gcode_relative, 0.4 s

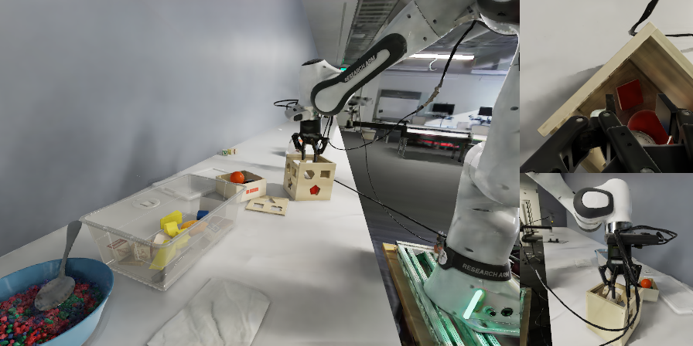R 410 -342 139, -8 -32 -95, -97 26 -1, 43. Camera 365 617 354, 23 -93 -30, -96 -26 8

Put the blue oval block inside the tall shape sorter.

G91 G1 X61.2 Y89.6 Z18.8 A3.7 B-0.2 C6.3 S42.9
